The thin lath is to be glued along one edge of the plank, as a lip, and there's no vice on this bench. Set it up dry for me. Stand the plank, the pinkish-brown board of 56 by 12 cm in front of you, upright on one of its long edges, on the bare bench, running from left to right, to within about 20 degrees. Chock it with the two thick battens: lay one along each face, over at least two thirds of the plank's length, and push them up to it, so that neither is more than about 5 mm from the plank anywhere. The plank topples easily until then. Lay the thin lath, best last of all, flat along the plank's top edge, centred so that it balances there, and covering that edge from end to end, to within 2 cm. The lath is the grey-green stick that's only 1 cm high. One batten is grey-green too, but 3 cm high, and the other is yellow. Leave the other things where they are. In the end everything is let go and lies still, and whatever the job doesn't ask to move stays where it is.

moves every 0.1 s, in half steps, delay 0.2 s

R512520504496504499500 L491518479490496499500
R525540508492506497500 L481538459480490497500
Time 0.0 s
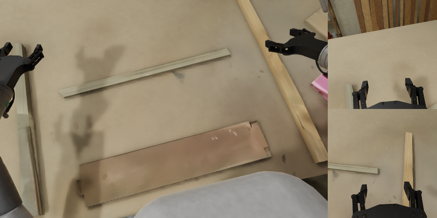C568 R579637357464558573589500545073e642623243 L414636349507525597600500493073e431656218

R531552508490508497500e515468496 L475544450476488499500
R531554508490508497500e518460499 L477544448476488499500
R535558507489508494500 L475544448476488499500
R533558507488508496500 L477544450476488499500
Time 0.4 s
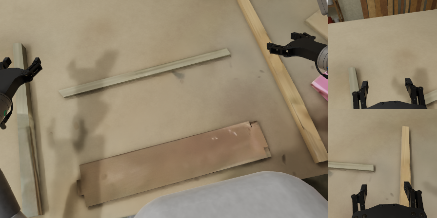C568 R584645359468562571591500540073e644621243 L410645340500540592600498501073e431656215

R531554508488510496500 L475544450476488499500
R531550510491510495500e509474511 L475542448476488499500e472482470
R529548510490508497500e510468514 L473544448476488499500e435452444
R533552507491508495500 L473546448474490500500
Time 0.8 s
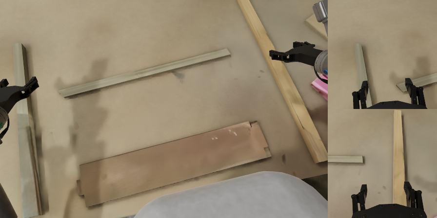C568 R590656360474568568594501534073e645617244 L405654330494555583599496510073e428654210

R531552508491508495500 L471554445471490502500
R527550508492506497500 L473554448474488500500
R525546510494506497500 L478554455478490501500
R517542506494504499500 L483548465484494502500e483476479
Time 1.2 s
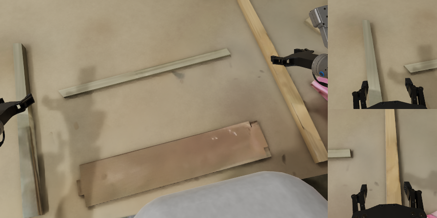C568 R596667362480573565596500530073e645615246 L400663320488569571598497519073e418646201

R511534506496504499500 L489540474488496498500
R506518503 L494524485492496499500
R504514503 L497520490494498499500
R506516503 L499520492494498499500e476466485
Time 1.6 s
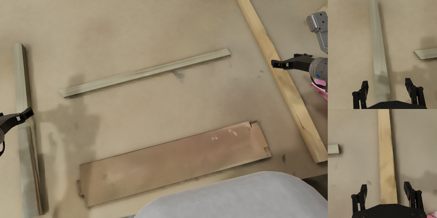C568 R599674362482576563596500527073e644616248 L397670314485575564597500523073e414641197

R506520501498502500500 L495522489e468458481
R504516501 L490520486494498503500
R504512501 L497520490
R504512501 L499516492496500499500e479468491
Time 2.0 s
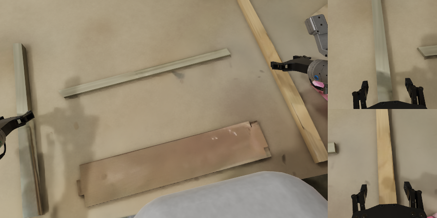C568 R599676363483576563596500526073e644617248 L397673313484577562597500524073e412637196

R504514501498502500500 L497516492496498499500e473458488
R502514500 L491518489494498501500
R502508502 L499514494
L500506498e494488497
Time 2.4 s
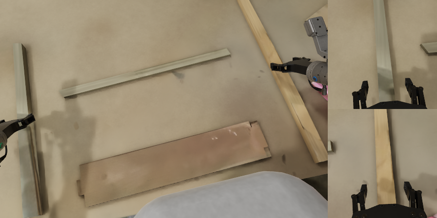C568 R600679363483576562597500526073e644618248 L396676311484578560597500525073e409633194

Le494488497
L496502497
L498504498
hold
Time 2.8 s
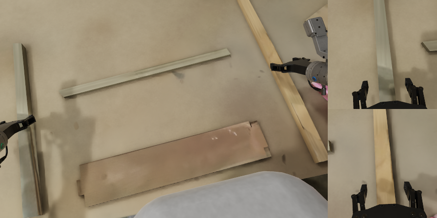C568 R600679363484576562597500525073e643619248 L396677311484579560597500525073e408631194

hold
hold
R499514504500500500491 L499516504500500500486
R497524508500500500491 L499530506500500500486
R497526508500500502494 L499530506500500500491e488478502
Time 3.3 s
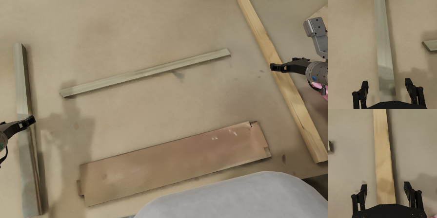C568 R601680363484576562597500525070e643619249 L396678311484579560597500525068e407630194

R497512506 L499516506e484472502
R499510504 L498514502
R499512506 L500518502
R499514506 L499514504
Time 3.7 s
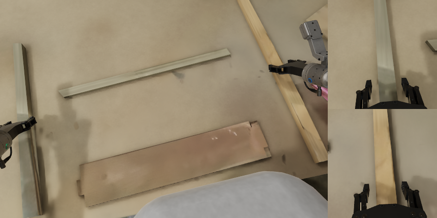C568 R600684364483576562597500526064e642622249 L396682312484579560597500526059e406628195

R497512506 L499512506e493490505
R497510504 L501512506e493490507
R497510504 L497512504
R499510504 L499510504
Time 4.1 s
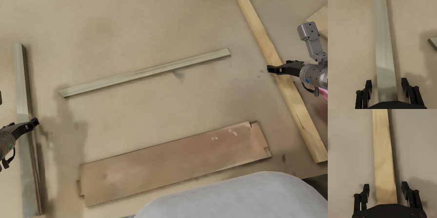C568 R600687365483576562597500526064e641623250 L396686313484579559597500526059e405627195

R499504504500500500460 L499504504500500500460
R500500502500500500460 L501500504500500500460
R500500500500500500460 L499498504500500500460
R500500500500500500462 L500498502500500500467
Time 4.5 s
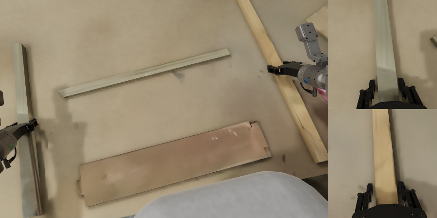C568 R600688366483576562597500525040e640624251 L395688313484579559597500525035e405627196

R500500500500500500461 L500498502502500500467
R500500498500500500461 L500498502502500500467
hold
hold
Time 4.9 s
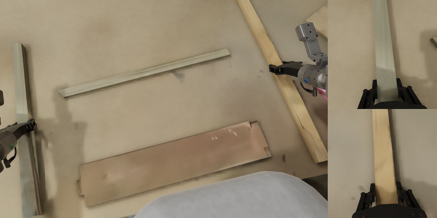C568 R600688366483576562597500525040e640624251 L395688313484579559597501525035e405626196

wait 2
L504474501500504500490
L508446499500510500490
L530450504502520500490
L550472503502526500490
L567494499500530500490
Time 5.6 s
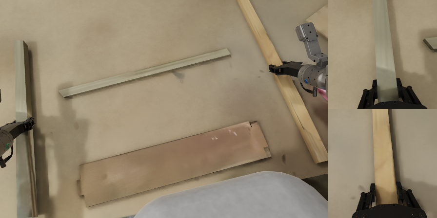C568 R600688366483576562597500525040e640624251 L398681314489579561598500518035e403623195

L568494501500532502490e485462504
L573496500500532502490e485464508
L573496500500532502490
L574494502500532500490
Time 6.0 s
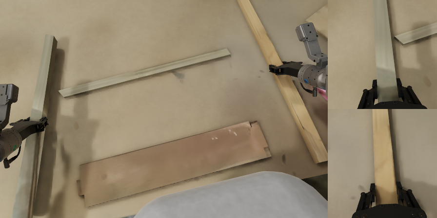C568 R600688366483576562597500525040e640624251 L413680313503579561600500496035e401617196

L572494502500532500490
L570494502502532500490
L572494502502532500490
L574494504500532500490
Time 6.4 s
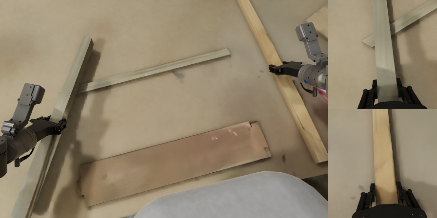C568 R600688366483576562597500525040e640624251 L426680313515579559597500476035e400615198

L574492504500532500490
L574492504502532498490
L574494504502530498490
L576496505502530498490
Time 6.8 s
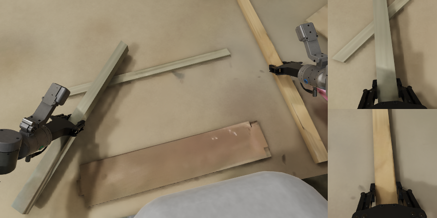C568 R600688366483576562597500525040e640624251 L442680313530579553587500451035e400618203

L576494503502532500490
L574496502500530500490
L574496502500530498490
L576496505500530498490
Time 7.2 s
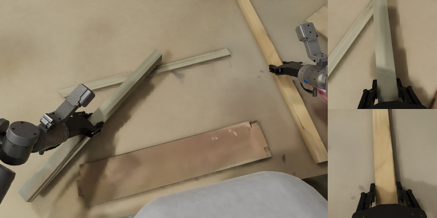C568 R600688366483576562597500525040e640624251 L455680313539579547576500435035e401622209

L574496504502530500490
L574498504502530500490
L574498502500528498490
L574498502500528498490
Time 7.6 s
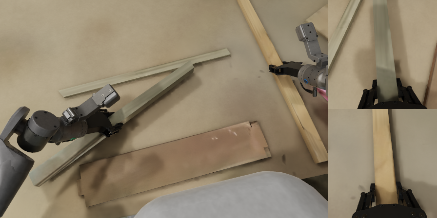C568 R600688366483576562597500525040e640624251 L471680313549579537560500420035e403626218

L574498504502530500490
L572498504502530500490
L572498502500528498490
L542498502500516498490
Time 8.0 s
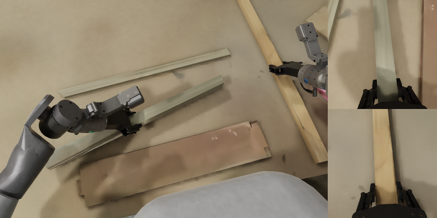C568 R600688366483576562597500525040e640624251 L487681313556579524539500408035e407629229

L536500503500514500490
L538504503500516502490
L546502500500516500490
L524502501502510500490
